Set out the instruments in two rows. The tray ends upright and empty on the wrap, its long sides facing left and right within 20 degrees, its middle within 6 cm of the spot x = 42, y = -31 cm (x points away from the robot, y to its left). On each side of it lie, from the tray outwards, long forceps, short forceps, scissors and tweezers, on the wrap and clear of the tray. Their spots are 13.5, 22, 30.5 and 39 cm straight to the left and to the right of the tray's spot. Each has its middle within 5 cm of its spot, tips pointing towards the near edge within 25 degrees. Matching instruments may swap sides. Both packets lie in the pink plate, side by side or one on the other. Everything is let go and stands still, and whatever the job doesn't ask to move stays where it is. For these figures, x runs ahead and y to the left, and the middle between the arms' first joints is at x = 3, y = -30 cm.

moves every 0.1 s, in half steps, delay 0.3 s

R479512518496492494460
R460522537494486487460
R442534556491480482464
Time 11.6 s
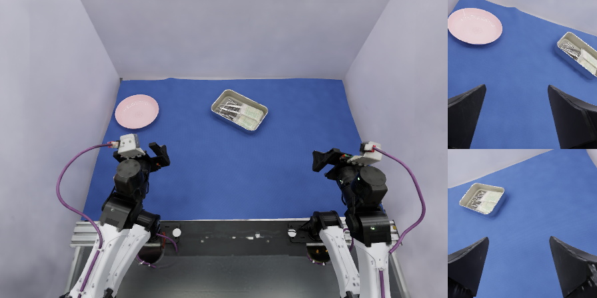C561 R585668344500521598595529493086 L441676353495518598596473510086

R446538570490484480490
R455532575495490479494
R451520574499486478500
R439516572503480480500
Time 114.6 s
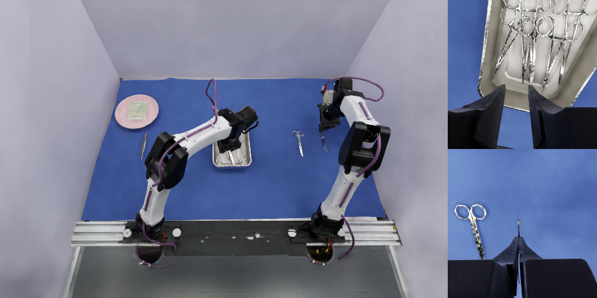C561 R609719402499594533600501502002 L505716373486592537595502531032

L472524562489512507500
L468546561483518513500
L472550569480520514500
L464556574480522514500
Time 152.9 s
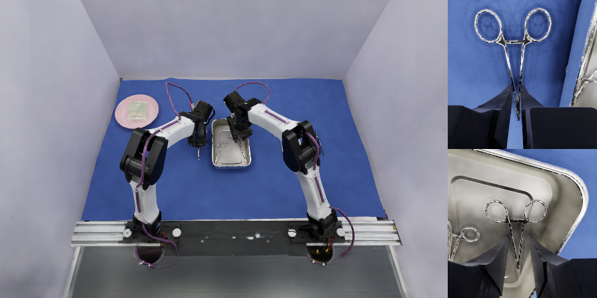C561 R519731395492596527596500529032 L475730386498592539600500503012

R501504496
R501506496
R501504498
R501504496
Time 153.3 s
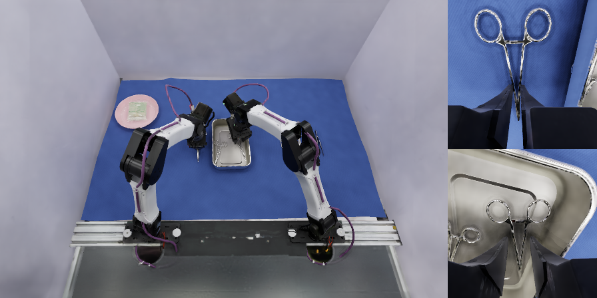C561 R519732394492596527596500529032 L475731385498592538600501502012

R501504496
R501504496
R501504498
R501504496
R501504496
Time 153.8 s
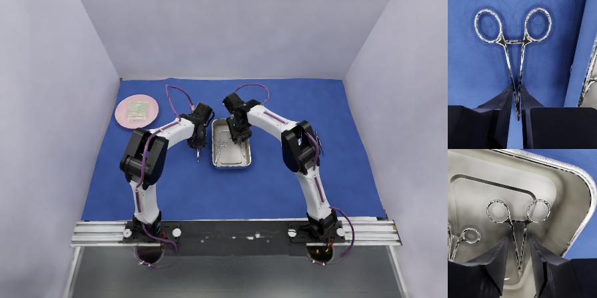C561 R519732394492596528596500529032 L475731385499592539600501502012

R501504496
R501502498500500500468 L500500500500500500522
R500500500500500500468 L500498500500500500522
R498500499500500500480 L500498500500500500519
R498500499500500500485
R497498501500500500485
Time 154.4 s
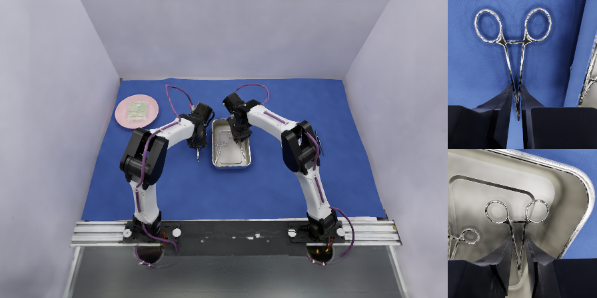C561 R519732394492596528596499528016 L475731385499592539600501502031

R497496501500498500485
R496476499 L502496501
R496456494 L502492501
R491422495502500501490 L500466500
R487390495504500501490 L500438500
R497364503508504503490 L501402503
R515358505509508503490 L504368508
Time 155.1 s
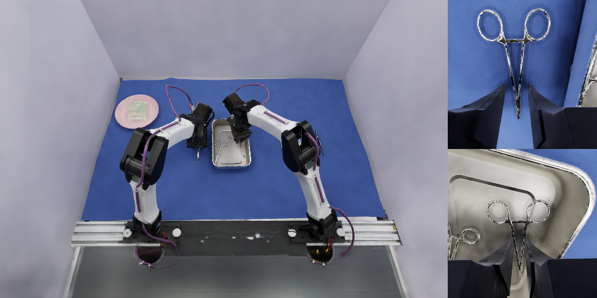C561 R519731393493596527596499528017 L475731385498592538600501502032

R556392503504514499490 L521376501500504500500
R590418504503520499490 L536402487492510504500
R600432509504522499490 L545438475483514507500
R610444517504526501490 L554480466475516512500
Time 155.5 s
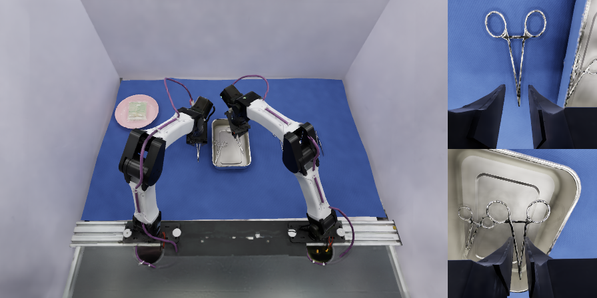C561 R517720393492596528596500527017 L476719387498592538600501502032

R601450520506524502490 L555510462470518513500
R582452520506520502490 L549522462472516514500
R566452518508516503490 L541516466477514511500
R552450520511514504490 L536502474482512509500
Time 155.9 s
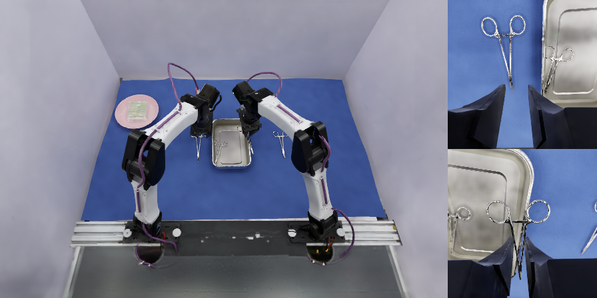C561 R531718393497597525599499516017 L483712386498594533600503495032

R545450516511512504490 L533496484487510506500
R541448516511510504490 L528496486487510506500
R533446520513508505490 L524498485490508505500
R531448519513508505490 L522498484490508505500
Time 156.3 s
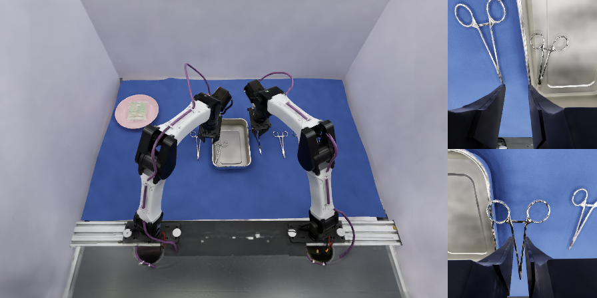C561 R539719394500597523600498509017 L489715383496597524599507489032

R530448517511508504490 L522498484492508506500
R532450517511508504490 L524496487492508504500
R532448517511508504490 L524498487492508504500
R526448515511506504490 L517496487493506502500
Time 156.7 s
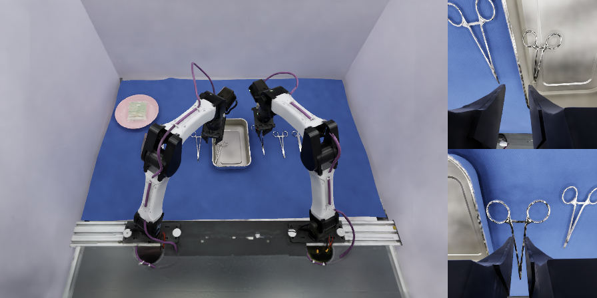C561 R543718394501597523600498506017 L491716383494598520599509486032

R521448514511504504490 L512494489495506502500
R515448512511502504490 L510492491
R513448511511502504490 L509492493
R511448510511502504490 L511494493
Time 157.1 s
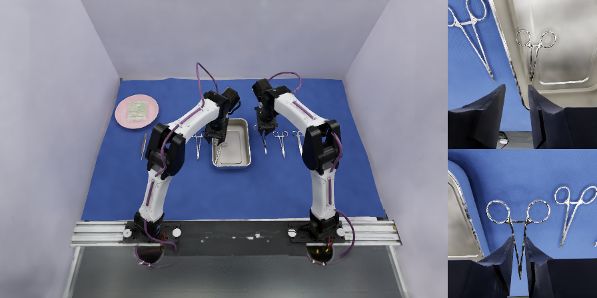C561 R545718395501597523600498503017 L493717382493598518598509484032

R513450511511502504490 L511494493
R511452510511502504490 L508496494
R508466507508502503490 L506496496
R505486504
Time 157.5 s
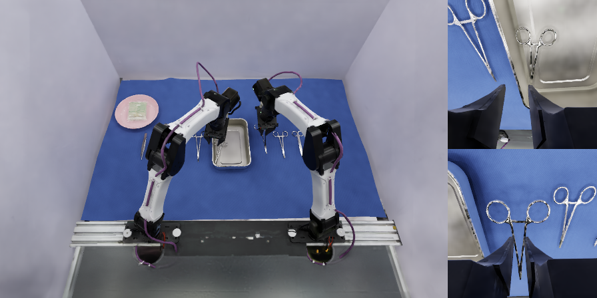C561 R545716396501597525600499503017 L493716381493598517598510483032

hold
R500508500
R497506501
R499506502
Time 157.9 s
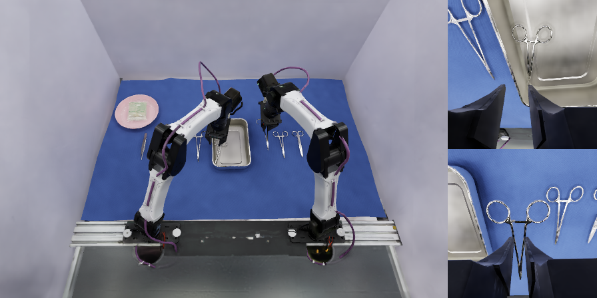C561 R547711396499596529600500502017 L494715381493598517598510482032

R499508502
R500512500
R501512498
R501512498
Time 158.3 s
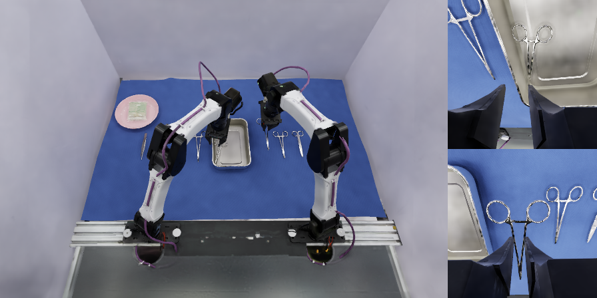C561 R547710397499596529600501502017 L494715381493598516598510482032

R501512498
R501508498
hold
hold
hold
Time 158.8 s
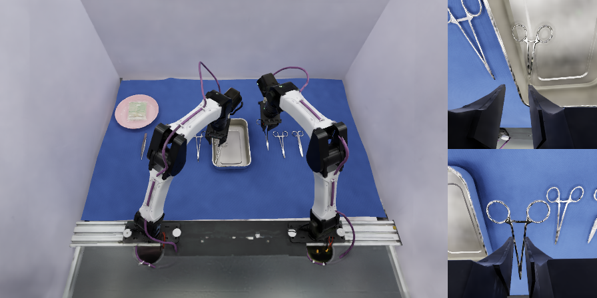C561 R547712397499596528600500502017 L494715381493598516598510482032

R500524500 L510522508500500500489
R500548500 L519542513500502500489
R500570500 L526562517502502501492
R499574504 L530566519
